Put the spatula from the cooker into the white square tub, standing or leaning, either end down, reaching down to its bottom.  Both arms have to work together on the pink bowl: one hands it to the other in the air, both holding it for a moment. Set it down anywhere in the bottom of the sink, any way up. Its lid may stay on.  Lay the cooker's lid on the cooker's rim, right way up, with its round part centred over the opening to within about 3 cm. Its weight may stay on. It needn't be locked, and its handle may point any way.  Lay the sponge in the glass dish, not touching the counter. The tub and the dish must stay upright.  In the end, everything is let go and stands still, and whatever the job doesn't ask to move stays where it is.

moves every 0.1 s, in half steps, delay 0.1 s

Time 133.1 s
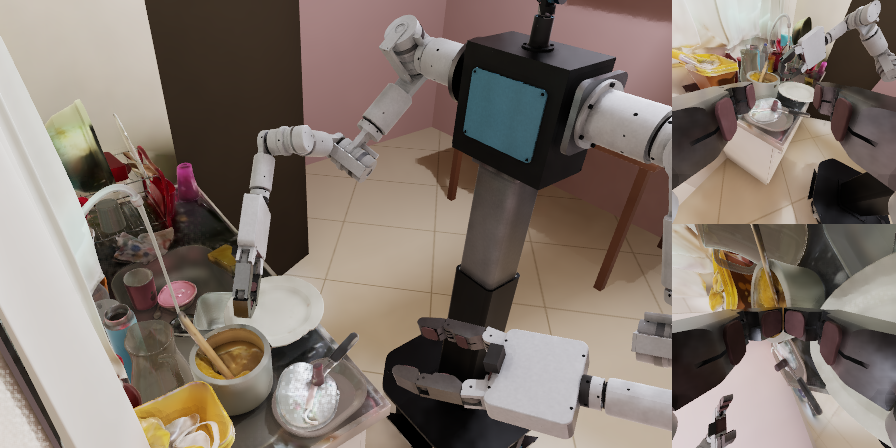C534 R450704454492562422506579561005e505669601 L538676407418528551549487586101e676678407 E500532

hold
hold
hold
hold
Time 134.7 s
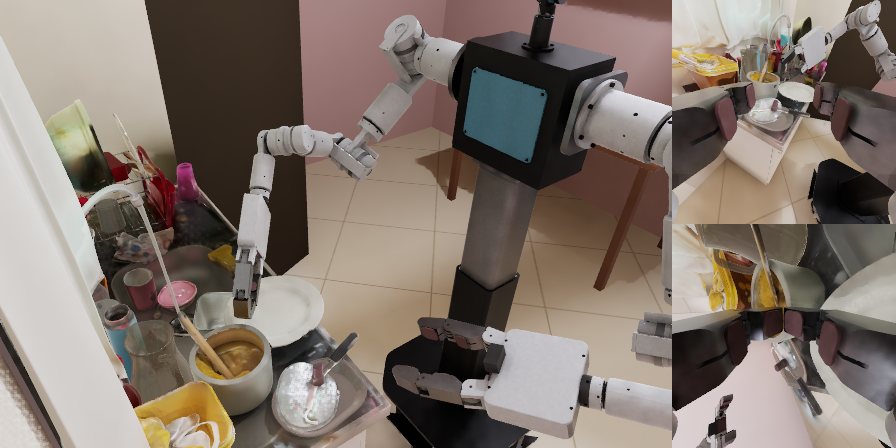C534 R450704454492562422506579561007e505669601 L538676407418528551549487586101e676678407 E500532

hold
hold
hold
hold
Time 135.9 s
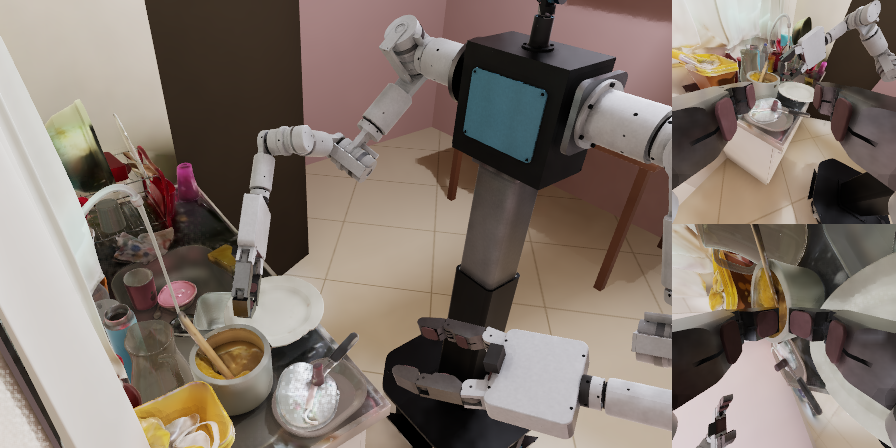C534 R450704454492562422506579561006e505669601 L538676407418528551549487586101e676678407 E500532

hold
hold
hold
hold
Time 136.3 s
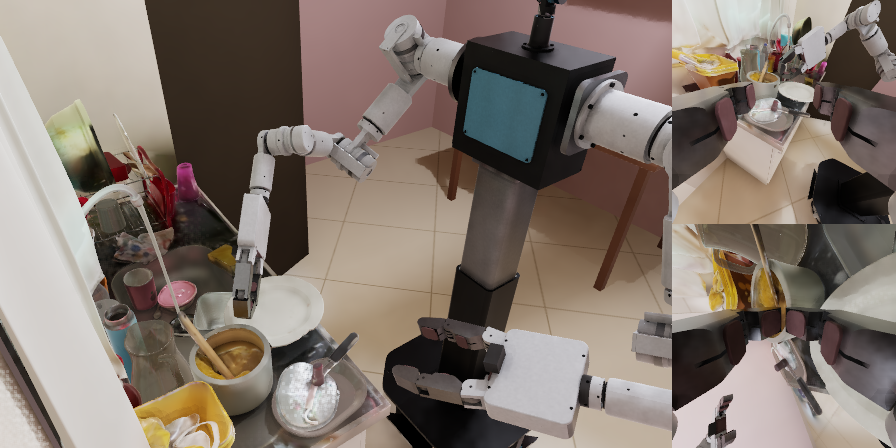C534 R450704454492562422506579561005e505669601 L538676407418528551549487586101e676678407 E500532

hold
hold
hold
hold
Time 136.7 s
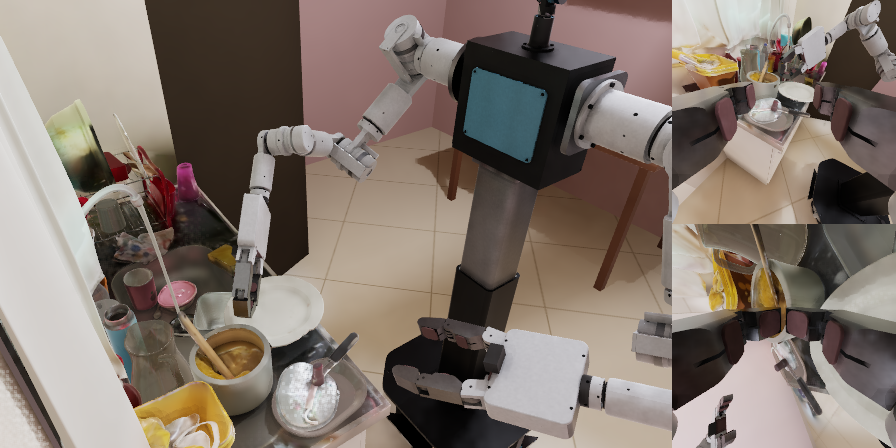C534 R450704454492562422506579561005e505669601 L538676407418528551549487586101e676678407 E500532

hold
hold
hold
hold
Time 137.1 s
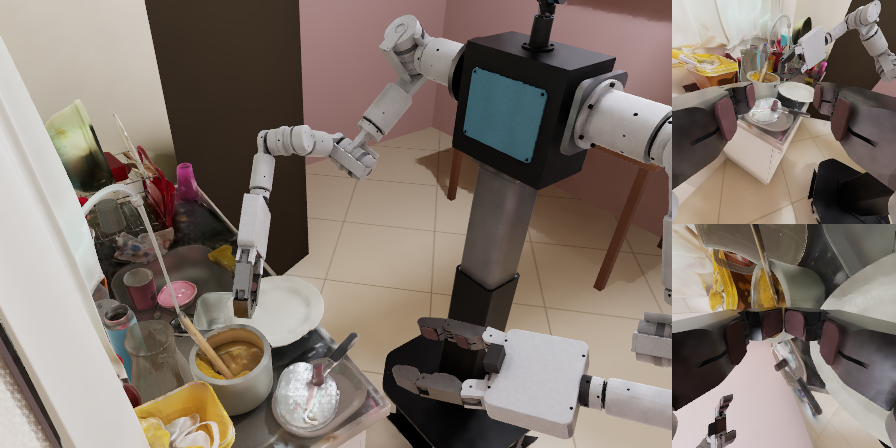C534 R450704454492562422506579561007e505669601 L538676407418528551549487586101e676678407 E500532

hold
hold
hold
hold
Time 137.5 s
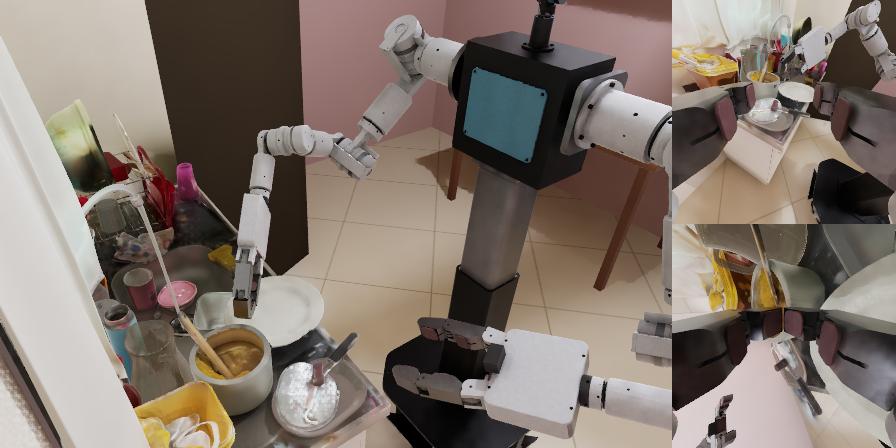C534 R450704454492562422506579561008e505669601 L538676407418528551549487586101e676678407 E500532

hold
hold
hold
hold
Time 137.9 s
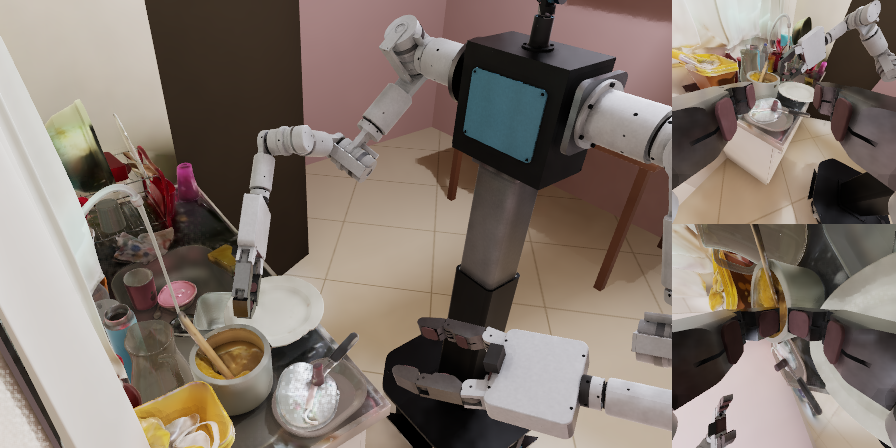C534 R450704454492562422506579561008e505669601 L538676407418528551549487586101e676678407 E500532

hold
hold
hold
hold
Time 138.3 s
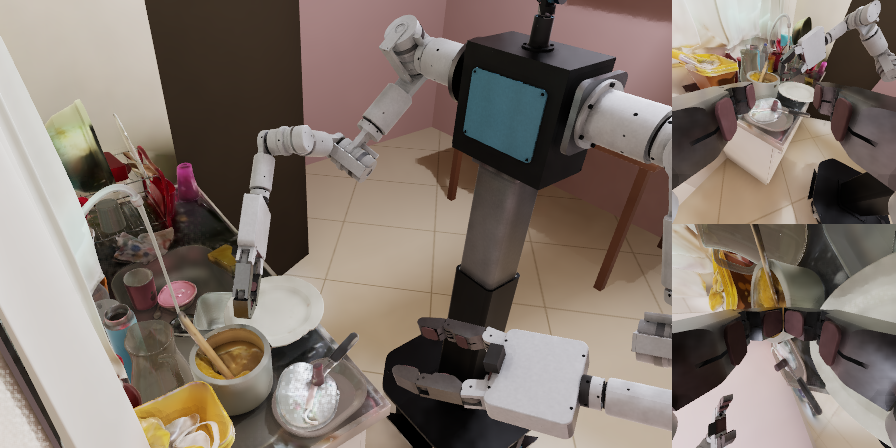C534 R450704454492562422506579561008e505669601 L538676407418528551549487586101e676678407 E500532

hold
hold
hold
hold
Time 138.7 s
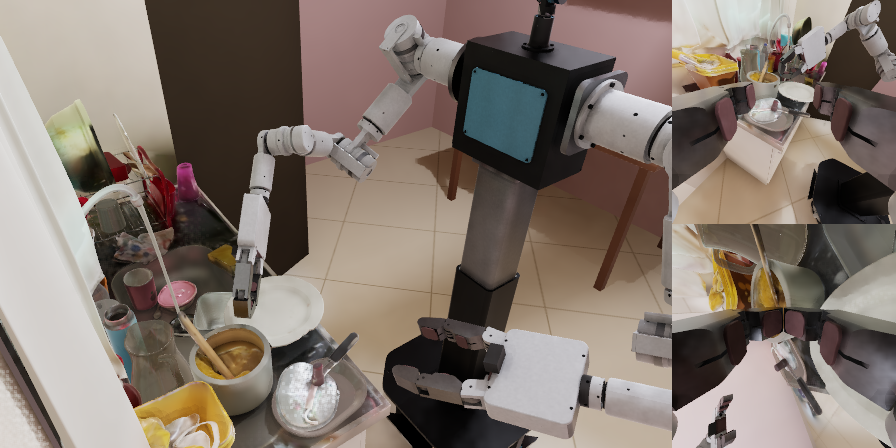C534 R450704454492562422506579561006e505669601 L538676407418528551549487586101e676678407 E500532

hold
hold
hold
hold
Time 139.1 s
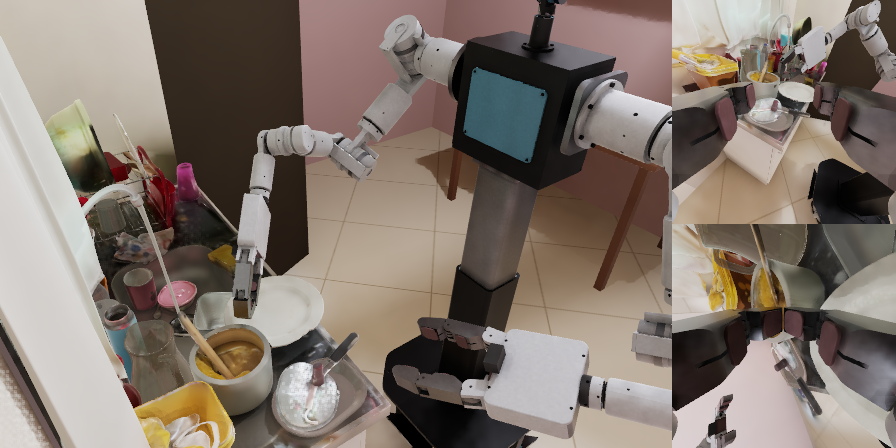C534 R450704454492562422506579561007e505669601 L538676407418528551549487586101e676678407 E500532

hold
hold
hold
hold
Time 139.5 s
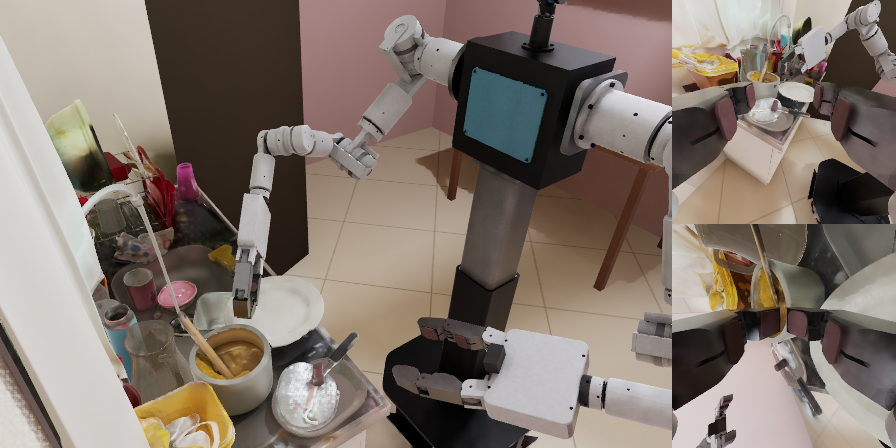C534 R450704454492562422506579561008e505669601 L538676407418528551549487586101e676678407 E500532

hold
hold
hold
hold
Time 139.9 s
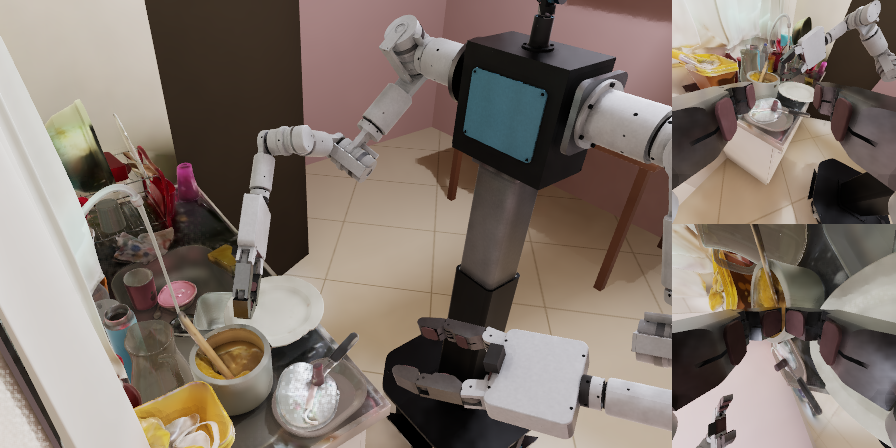C534 R450704454492562422506579561006e505669601 L538676407418528551549487586101e676678407 E500532

hold
hold
hold
hold
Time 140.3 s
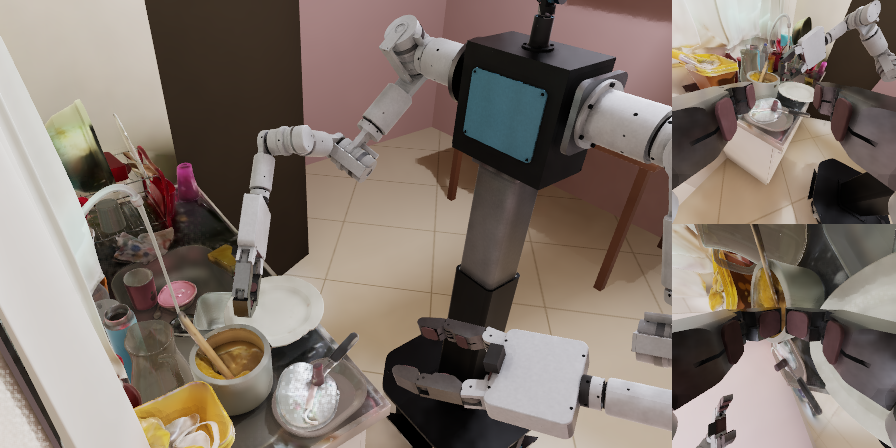C534 R450704454492562422506579561005e505669601 L538676407418528551549487586101e676678407 E500532

hold
hold
hold
hold
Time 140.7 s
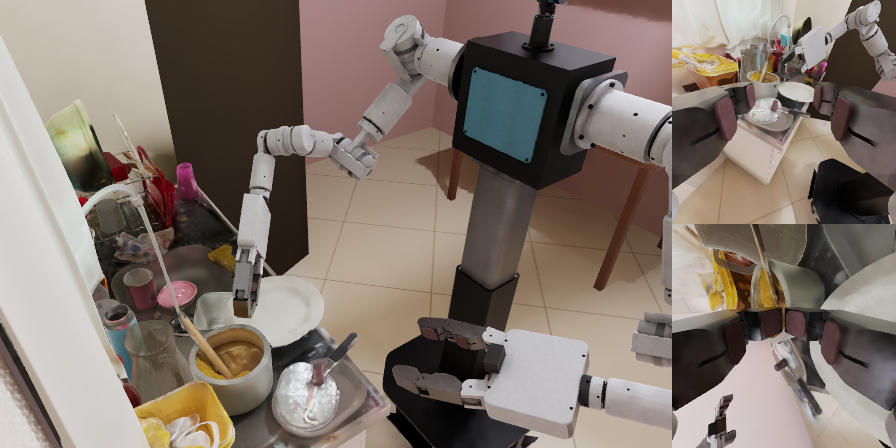C534 R450704454492562422506579561008e505669601 L538676407418528551549487586101e676678407 E500532

hold
hold
hold
hold
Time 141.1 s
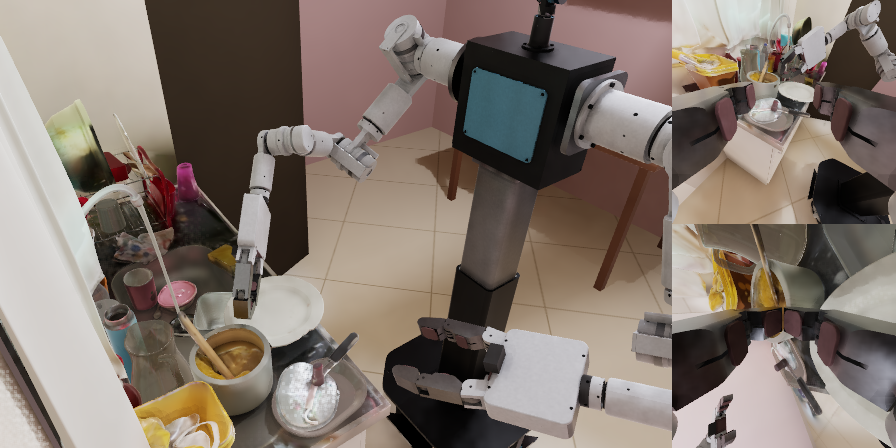C534 R450704454492562422506579561005e505669601 L538676407418528551549487586101e676678407 E500532

hold
hold
hold
hold
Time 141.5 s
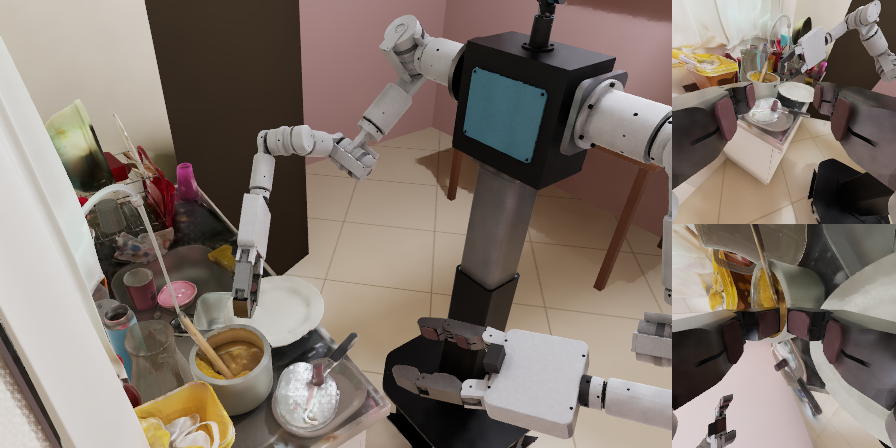C534 R450704454492562422506579561007e505669601 L538676407418528551549487586101e676678407 E500532

hold
hold
hold
hold
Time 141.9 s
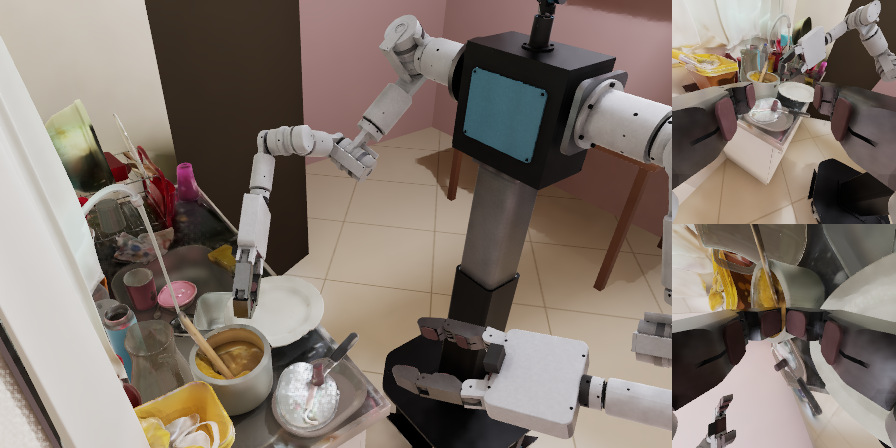C534 R450704454492562422506579561006e505669601 L538676407418528551549487586101e676678407 E500532

hold
hold
hold
hold
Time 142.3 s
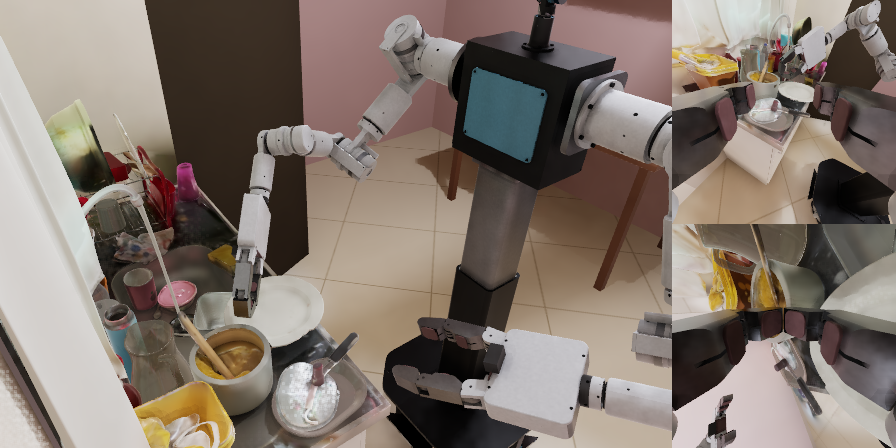C534 R450704454492562422506579561005e505669601 L538676407418528551549487586101e676678407 E500532

hold
hold
hold
hold
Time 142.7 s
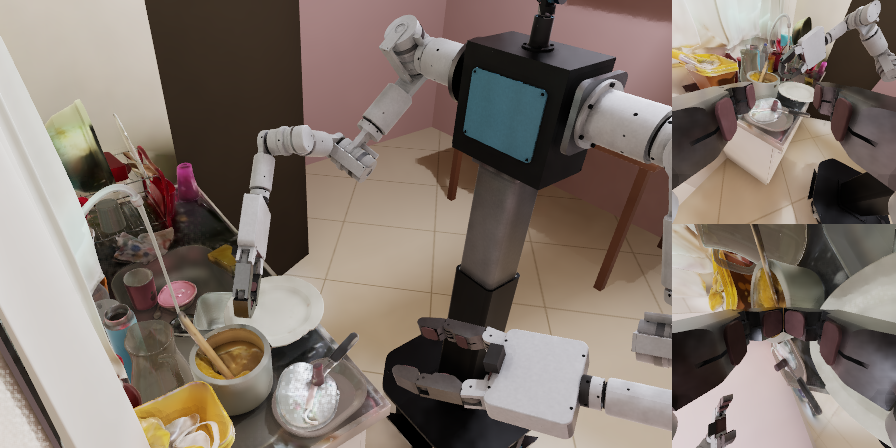C534 R450704454492562422506579561007e505669601 L538676407418528551549487586101e676678407 E500532

hold
hold
hold
hold
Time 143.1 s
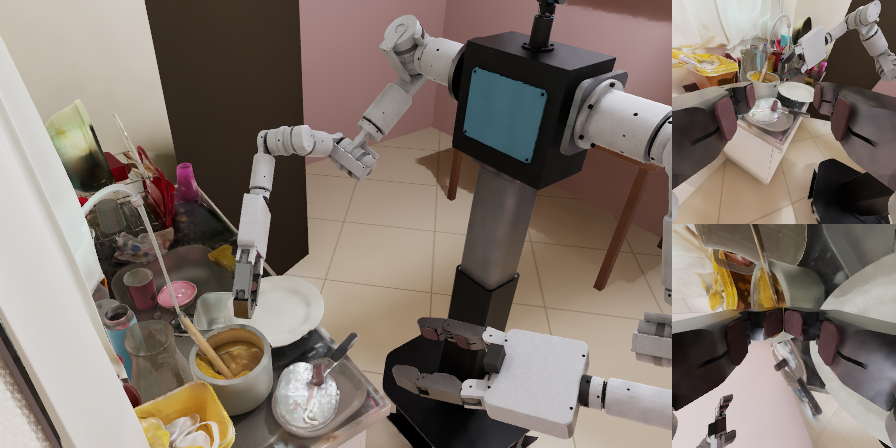C534 R450704454492562422506579561007e505669601 L538676407418528551549487586101e676678407 E500532

hold
hold
hold
hold
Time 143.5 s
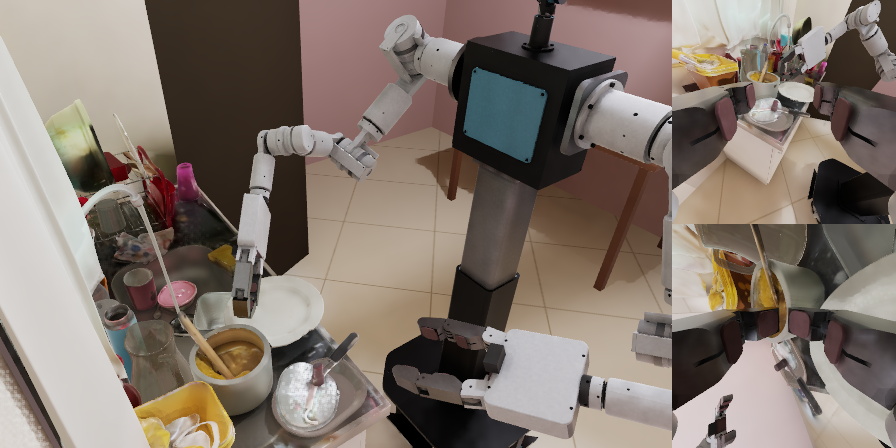C534 R450704454492562422506579561007e505669601 L538676407418528551549487586101e676678407 E500532

hold
hold
hold
hold
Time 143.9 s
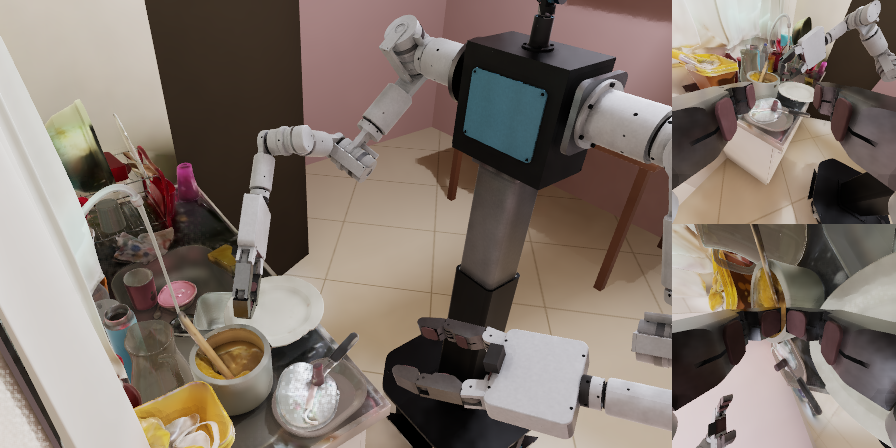C534 R450704454492562422506579561006e505669601 L538676407418528551549487586101e676678407 E500532

hold
hold
hold
hold
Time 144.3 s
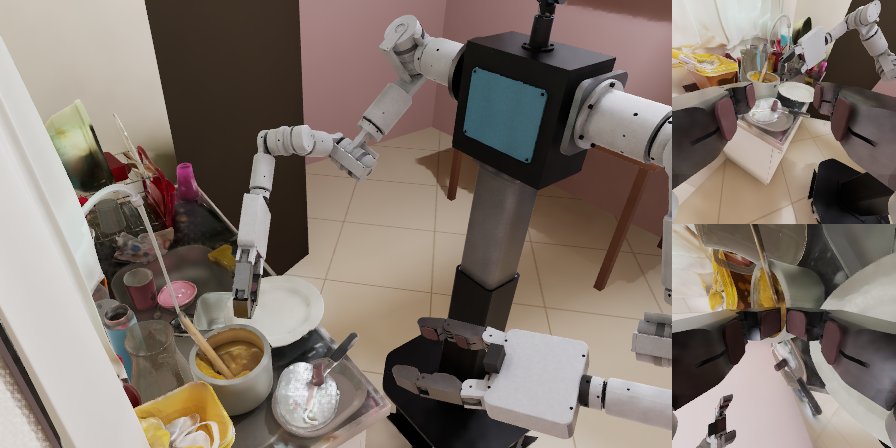C534 R450704454492562422506579561008e505669601 L538676407418528551549487586101e676678407 E500532

hold
hold
hold
hold
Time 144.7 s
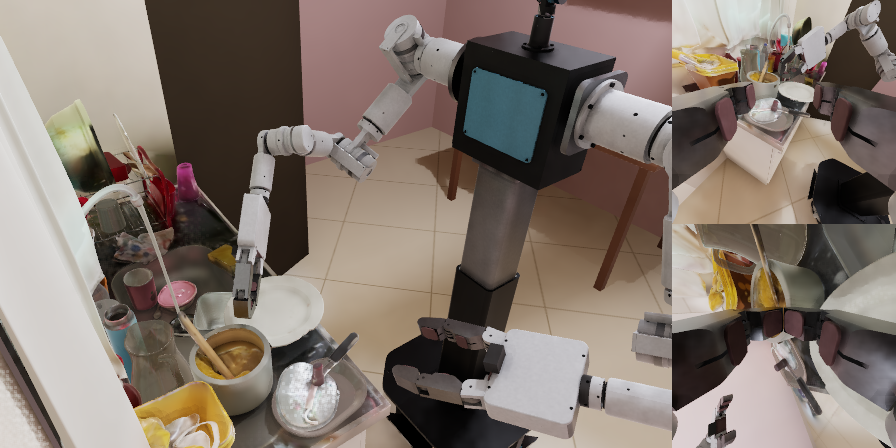C534 R450704454492562422506579561007e505669601 L538676407418528551549487586101e676678407 E500532

hold
hold
hold
hold
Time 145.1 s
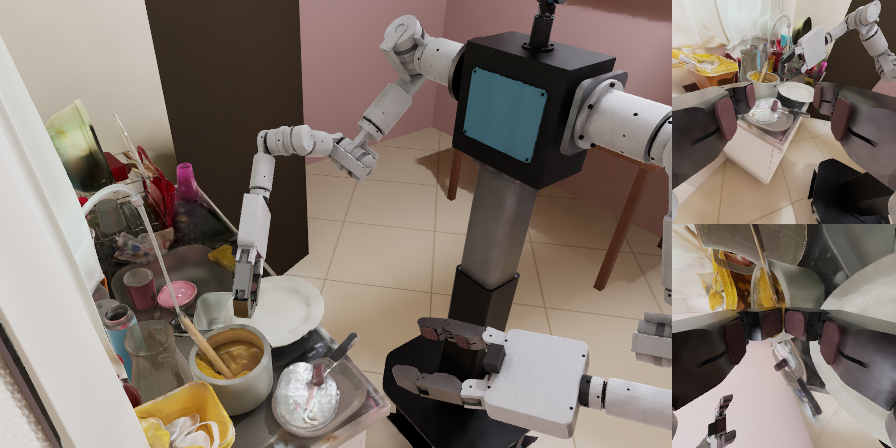C534 R450704454492562422506579561006e505669601 L538676407418528551549487586101e676678407 E500532

hold
hold
hold
hold
hold
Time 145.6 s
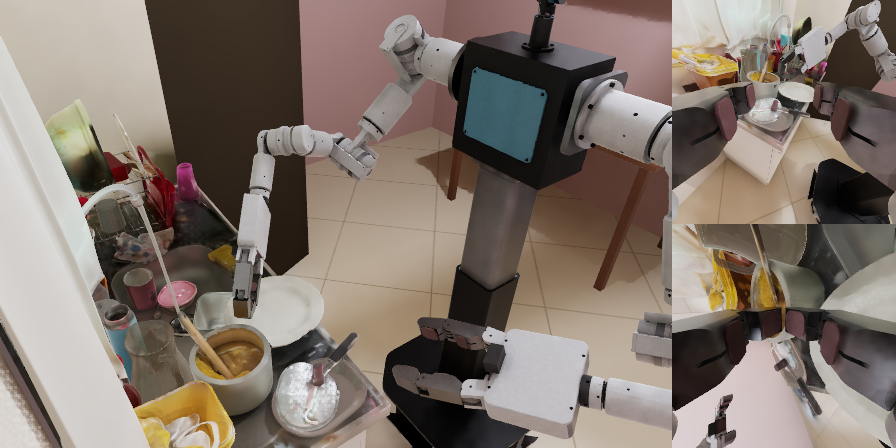C534 R450704454492562422506579561006e505669601 L538676407418528551549487586101e676678407 E500532

hold
hold
hold
hold
